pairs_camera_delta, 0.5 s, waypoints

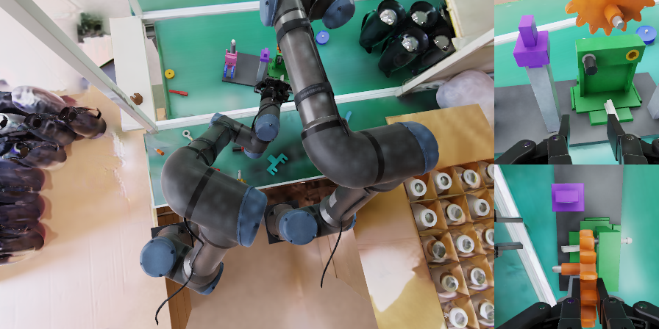R 169 -454 826, -9 16 98, 14 -97 17, 15. L 105 -334 926, 13 -73 67, 97 25 7, 36. Camera 994, 8 -15 -99

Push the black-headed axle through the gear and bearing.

R: position x=+2 y=-4 z=+2 rotation rx=+0.3 ry=+0.0 rz=+0.2 grip=-15 | L: position x=+24 y=-52 z=+15 rotation rx=+1.6 ry=+9.7 rz=-6.7 grip=-1
